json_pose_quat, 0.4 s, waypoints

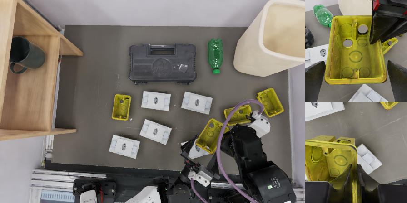R 270 -216 188, 46 -4 -88, -45 -87 -20, 7. L 238 -157 182, 85 -52 4, -52 -85 2, 88. Camera 314 -1 861, 11 6 -99, 4 -100 -6
{"right": {"position": [0.270, -0.216, 0.188], "rotation": [0.041, -0.937, 0.253, -0.237], "gripper": 0.007}, "left": {"position": [0.238, -0.157, 0.182], "rotation": [0.203, 0.670, -0.181, 0.691], "gripper": 0.088}}

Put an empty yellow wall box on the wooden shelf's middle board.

{"right": {"gripper": 0.000}, "left": {"gripper": 0.048}}
